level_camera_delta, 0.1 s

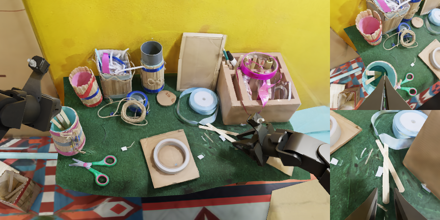R 252 720 365, -61 66 44, 58 0 81, 25. L -215 562 354, 32 79 52, 92 -12 -38, 0. Camera 738, 5 84 54, 100 -6 0

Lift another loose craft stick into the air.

R499505499500500500499 L490531500496496500499
